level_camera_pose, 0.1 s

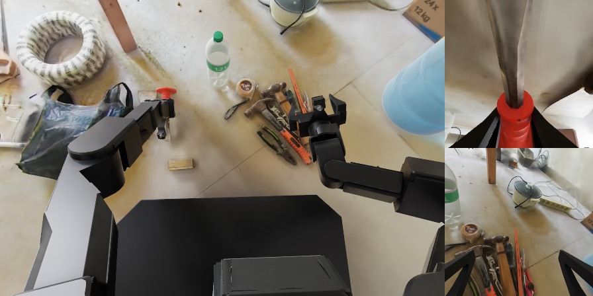R 272 658 296, -1 37 93, 94 -31 13, 99. L -187 910 383, 8 89 45, -100 9 0, 31. Camera 951, 3 97 24, 100 -3 0
R568664324499537593594469513099 L453728346508589545400509500031

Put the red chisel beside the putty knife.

R568665324499537593594469513099 L454730345507589544400508499000
